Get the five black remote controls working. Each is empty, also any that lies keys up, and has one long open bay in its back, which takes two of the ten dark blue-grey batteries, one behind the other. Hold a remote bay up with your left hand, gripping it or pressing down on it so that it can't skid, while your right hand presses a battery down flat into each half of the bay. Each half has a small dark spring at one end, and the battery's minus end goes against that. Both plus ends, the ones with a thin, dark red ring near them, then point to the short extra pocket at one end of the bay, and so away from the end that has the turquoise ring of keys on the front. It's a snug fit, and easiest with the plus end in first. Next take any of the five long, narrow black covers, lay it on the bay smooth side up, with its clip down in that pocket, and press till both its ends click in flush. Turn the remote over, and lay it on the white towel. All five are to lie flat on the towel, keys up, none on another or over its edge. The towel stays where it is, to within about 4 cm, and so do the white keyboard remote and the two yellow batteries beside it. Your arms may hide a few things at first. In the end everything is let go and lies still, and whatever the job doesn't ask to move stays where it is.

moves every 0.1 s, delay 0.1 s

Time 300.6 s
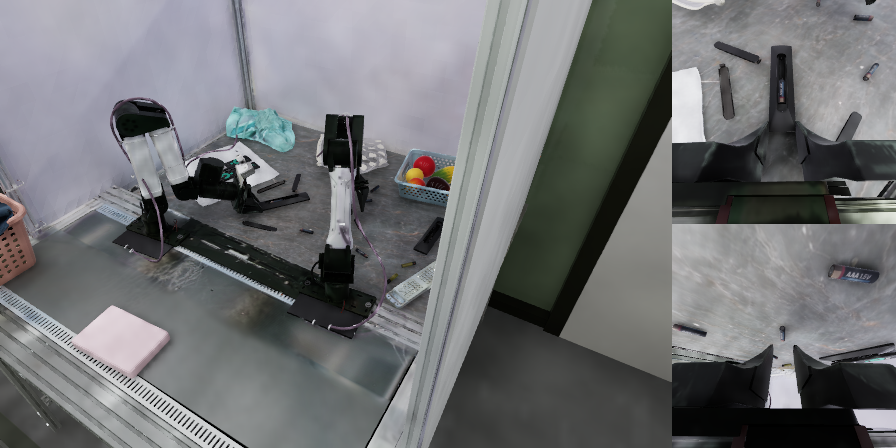C539 R517715525503599485595502530030 L437722545586537534537499407044

R500520498
R500517499
R501514502
R501512502
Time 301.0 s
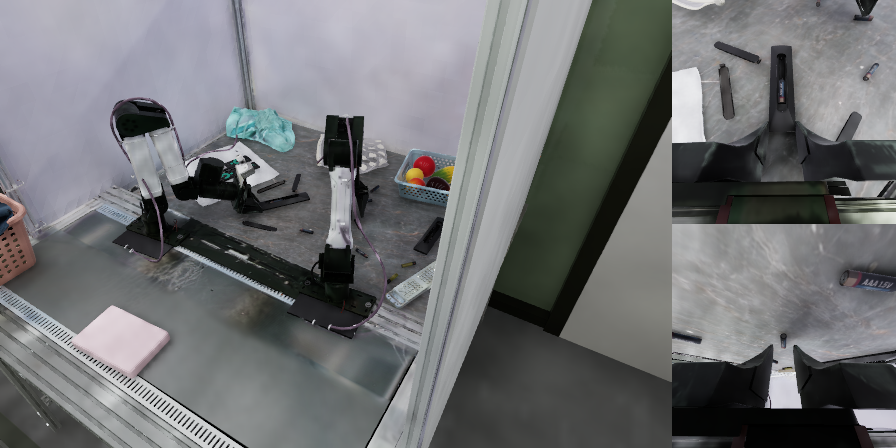C539 R517720524502599484595503530030 L437722545586537534537499407044

R501511501
R501510501
R500510501
R500510501
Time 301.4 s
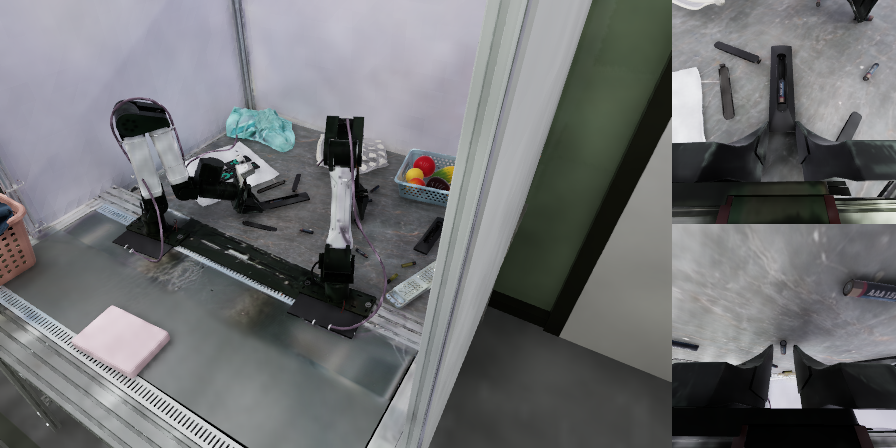C539 R517722524503599484595502530030 L437722545586537534537499407044

R500509500
R500506500
R501504500
R500504500
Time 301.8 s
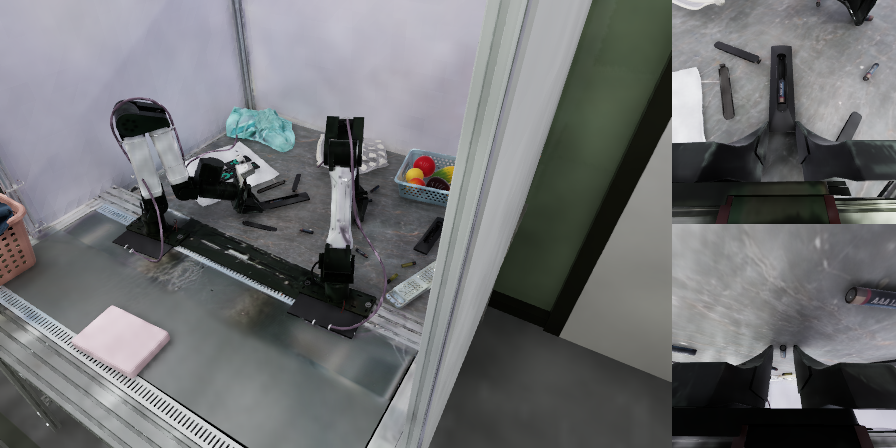C539 R517724524503599485595502530030 L437722545586537534537499407044

R500503500
R500503500
R500504500
R500503500
R500503499
R500503499
R500503499
R500503499
R500503499
R500503499
R500503499499501500469
R500503499499501500469
R499503499499501500480
R499502499499500501491
